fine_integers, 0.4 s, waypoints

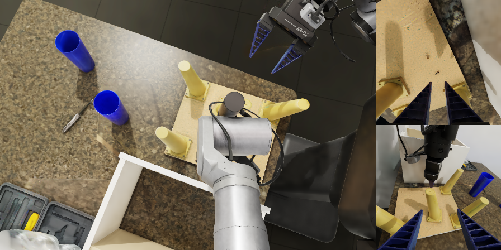R 310 -144 214, 27 89 -36, 95 -20 23, 64. L 351 70 73, 0 1 -100, 42 91 0, 25. Camera 383 179 852, 7 -19 -98, -94 -33 0
31020,-14356,21445,-15982,-15302,-13260,6370,35137,7032,7344,-6677,-30653,-67,2507

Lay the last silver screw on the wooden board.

31036,-14347,21425,-15983,-15304,-13263,6398,35336,6760,15760,-6763,-30769,21,2624
